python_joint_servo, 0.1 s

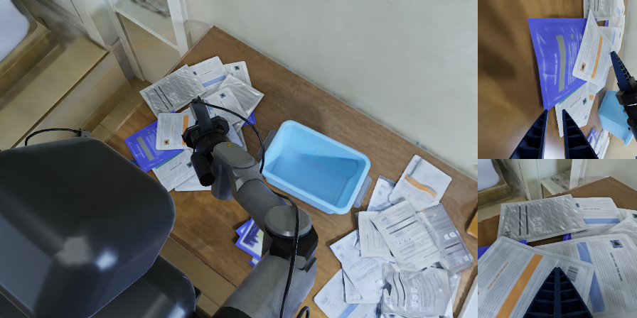R joints -67 -17 92 -65 -3 13 -21, 440 181 42, 43 69 -58, 86 -51 3, 0. L joints 39 56 -20 -122 -6 4 -35, 224 245 42, 70 -34 -63, 57 -27 78, 17. Camera 100 -202 1041, 29 21 -93, 59 -81 0
right.servo_j([-1.172, -0.295, 1.597, -1.131, -0.044, 0.233, -0.359])
right.gripper.move(0.000)
left.servo_j([0.674, 0.976, -0.353, -2.127, -0.099, 0.063, -0.602])
left.gripper.move(0.017)

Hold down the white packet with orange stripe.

left.servo_j([0.672, 0.974, -0.354, -2.127, -0.101, 0.062, -0.601])
left.gripper.move(0.018)
